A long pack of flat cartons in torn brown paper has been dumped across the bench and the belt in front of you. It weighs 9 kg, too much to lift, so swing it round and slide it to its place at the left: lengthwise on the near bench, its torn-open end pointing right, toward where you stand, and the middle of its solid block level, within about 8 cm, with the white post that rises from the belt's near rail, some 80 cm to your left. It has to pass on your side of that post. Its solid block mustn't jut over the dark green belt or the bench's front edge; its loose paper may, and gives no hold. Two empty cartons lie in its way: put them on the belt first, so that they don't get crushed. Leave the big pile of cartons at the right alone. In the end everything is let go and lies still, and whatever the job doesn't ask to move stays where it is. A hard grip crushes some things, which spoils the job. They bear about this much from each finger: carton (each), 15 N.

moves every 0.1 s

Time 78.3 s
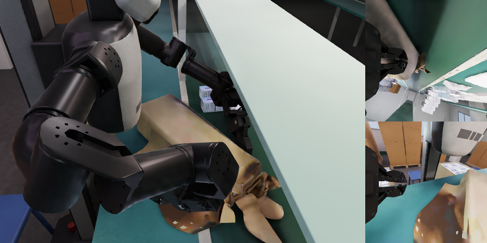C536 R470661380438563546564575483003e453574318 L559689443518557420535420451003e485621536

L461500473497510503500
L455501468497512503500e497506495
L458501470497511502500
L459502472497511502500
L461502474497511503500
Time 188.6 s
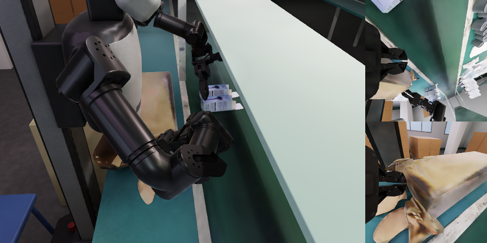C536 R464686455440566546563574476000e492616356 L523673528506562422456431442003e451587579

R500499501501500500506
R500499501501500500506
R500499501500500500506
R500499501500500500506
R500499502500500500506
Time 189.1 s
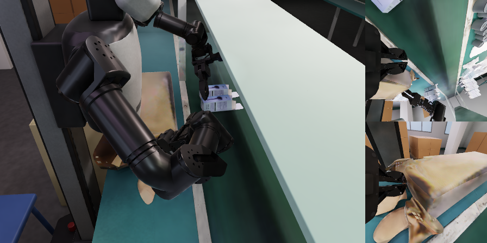C536 R464686455441566546563574476001e492615356 L523673528506562422456431442003e451587579

R500499502501500500506
R500499502501500501506
R500499502501501501505
R500499502500501500505
R500499502500500500505
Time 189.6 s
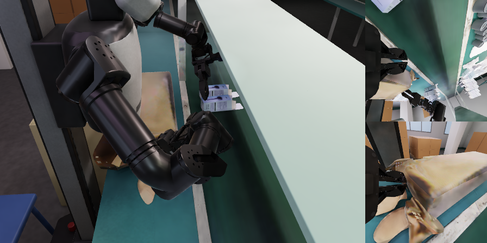C536 R464686455441566546563574476002e492615356 L523673528506562422456431442003e451587579

R500499502501500500505
R500499502501500500505
R500499502501500500505
R500499502501500500505
R501502500502501501505
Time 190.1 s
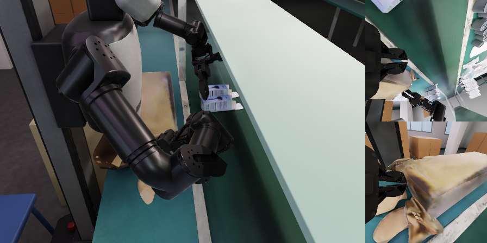C536 R464686455440565547563574477002e491615355 L523673528506562422456431442003e451587579

R502504499503501501505
R503506498503501500505
R504508497502501500500
R503508496501501500500
R503508495501501500500
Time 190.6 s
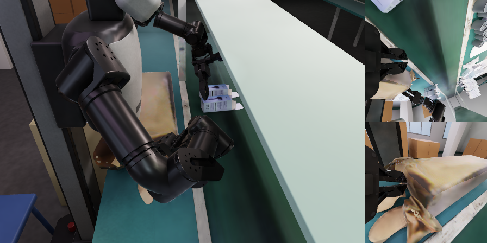C536 R465687455440562551562576480003e490616353 L523673528506562422456431442003e451587579

R502508495
R501508496
R502508497
R502508498
R502508499
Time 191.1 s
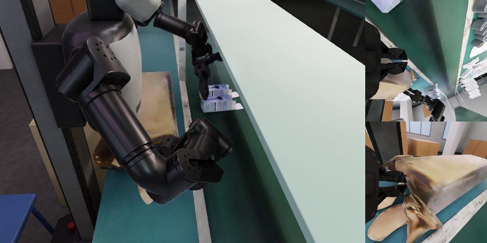C536 R466689455440561552562576481003e489616353 L523673528506562422456431442003e451587579

R501508499
R502508499
R502508499
R502508499
R501507498
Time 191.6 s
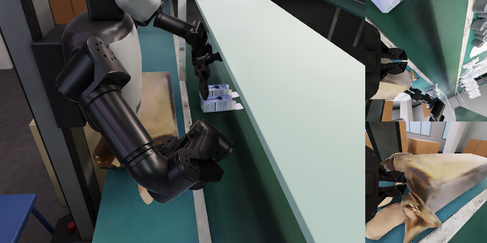C536 R467691455440561552562576481003e489617354 L523673528506562422456431442003e451587579

R500506497
R500505497
R500504498
R501503498
R501503497
R500503497
R500502498
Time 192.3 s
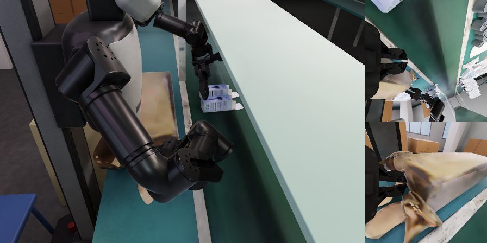C536 R466692455440562552562576480003e489617355 L523673528506562422456431442003e451587579

R500502499
hold
hold
R500496502
R499493505
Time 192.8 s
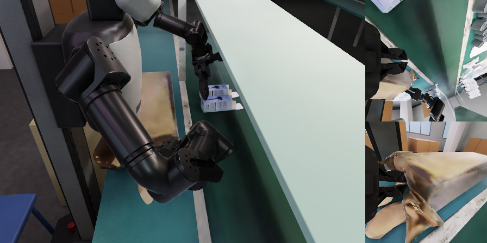C536 R466692455440562551561576479003e489617355 L523673528506562422456431442003e451587579

R499491509
R500492510
R500494510
R500492512
R500491514
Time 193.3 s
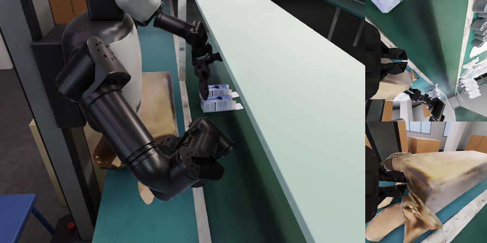C536 R466692456440564549562575478003e490618356 L523673528506562422456431442003e451587579

R501490515504500501500
R501490516504501501500
R501490517504501501500
R501489518504501500500
R502488518505501500500
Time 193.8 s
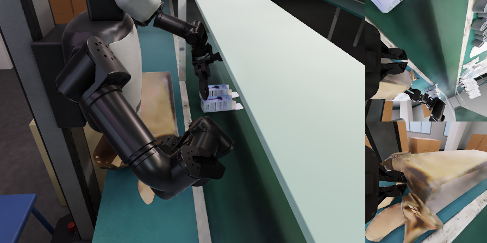C536 R466692456440564548562575477003e491618357 L523673528506562422456431442003e451587579

R502487519505501500500
R502487519505501500500
R502486520505501500500
R502486521506501501500
R502485521506502501500
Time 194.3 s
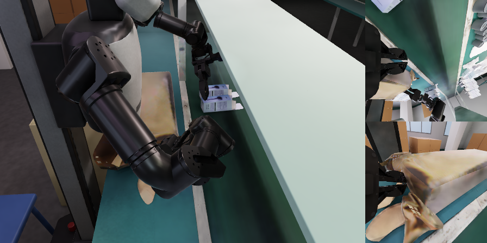C536 R466692456439564547562575477002e491618358 L523673528506562422456431442003e451587579

R502484522506502500500
R502484523506502500500
R502483523506502501505
R503483523507501501505
R503482524507501501505
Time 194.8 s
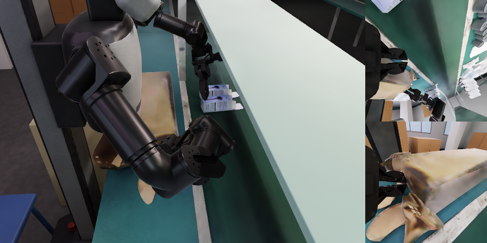C536 R466692456439565546562575476002e491618358 L523673528506562422456431442003e451587579

R502482525507502500505
R502481526507502500505
R502481526507502501505
R503480527507502501505
R503479527508502501505
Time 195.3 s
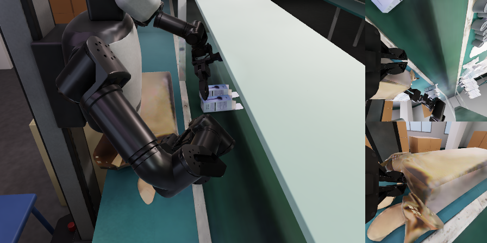C536 R465691456440565546562574475001e492618359 L523673528506562422456431442003e451587579

R503479528508502501505
R503479529508502501506
R503478529508502501506
R505478532509503500506
R503479530508503501506
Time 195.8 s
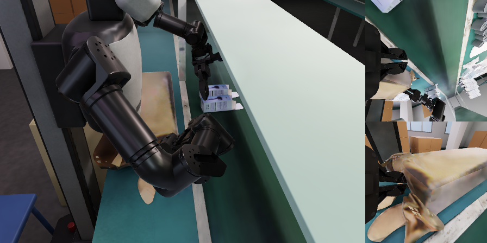C536 R465691456439566545562574475000e492618359 L523673528506562422456431442003e451587579

R503479530508503501506
R503479531509503501506
R503478530509503501506
R503477530509503501506
R503477531508503501506
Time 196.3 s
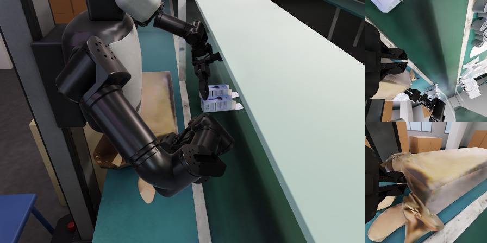C536 R465691457440566545562574475000e492618360 L523673528506562422456431442003e451587579

R503477532509503501506
R502476532509502501506
R502476531509502501506
R501476531509503502506
R501476531509503502506e504500506
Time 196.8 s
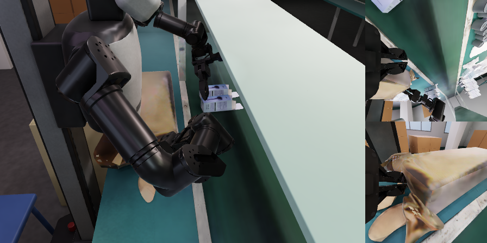C536 R465691458440566545563574475000e492619360 L523673528506562422456431442003e451587579

R501476532508503502506
R500476532508502502506
R499473537509503502506e504501510
R499477534509503502506
R499475536510503502506e504501507
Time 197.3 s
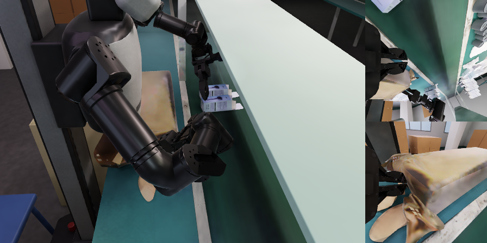C536 R465690459440566545563574474000e492619361 L523673528506562422456431442003e451587579

R500477534509503502506e505499508
R501476531509502502506
R501476528508502502506
R499474536509502502506e504501509
R499478532508502502506
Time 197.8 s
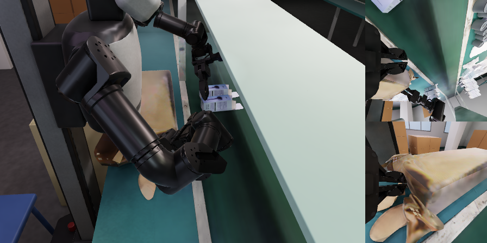C536 R464690460440566545563574475000e493619362 L523673528506562422456431442003e451587579

R499478531508503502506
R502478535509504501506
R501479532509503502506
R504478533510504501506
R504479531509504501506
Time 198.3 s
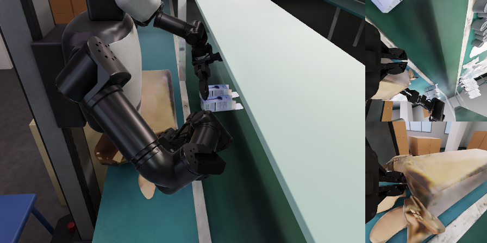C536 R463689461440566545562574475000e492620363 L523673528506562422456431442003e451587579

R503479530508504501506
R503478530508503501506
R503478531508503501506e506497506
R503477531508503501506
R502478531508503502506
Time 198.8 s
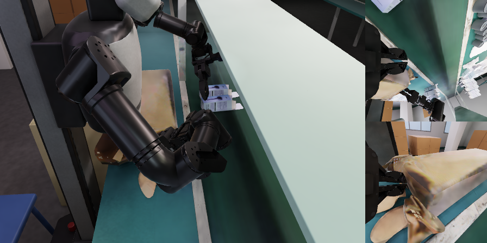C536 R464689462440566545563574475000e493619363 L523673528506562422456431442003e451587579

R502478530508503502506
R502477530508503502506
R501478530508503502506
R500477531508503502506
R500477531508503502506
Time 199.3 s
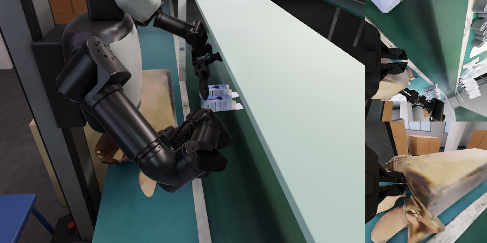C536 R464689463441566546563574475000e493619364 L523673528506562422456431442003e451587579

R501476530509503502506
R500474536509503502506e502502508
R499477533508503502506
R499477531508503502506
R499477528508503502506
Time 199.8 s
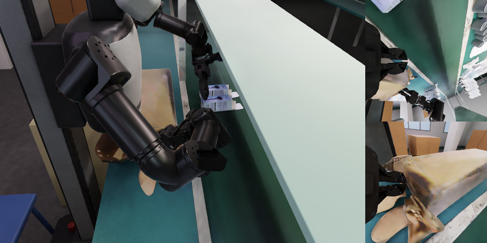C536 R464689465441567546563573474000e493620365 L523673528506562422456431442003e451587579

R499477529508503503506
R499476529508503503506
R499476530508503503506
R499476530508503502506
R499475530508502502506
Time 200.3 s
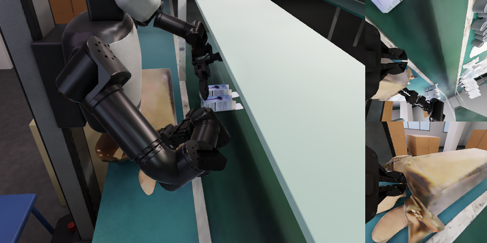C536 R464688466442567546563573474000e494620365 L523673528506562422456431442003e451587579

R498475530509502503506
R498475530509503503506
R497473535510503503506e503501508
R497476530508502503506
R499475528508502503506
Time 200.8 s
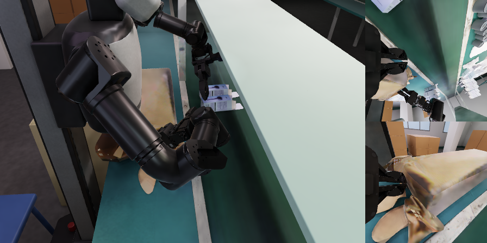C536 R463688467442567546563573475000e494620366 L523673528506562422456431442003e451587579

R500475526508503503506
R499476525508503503506
R500500500500500500506
R500500500500500500506
R500498502501500500506
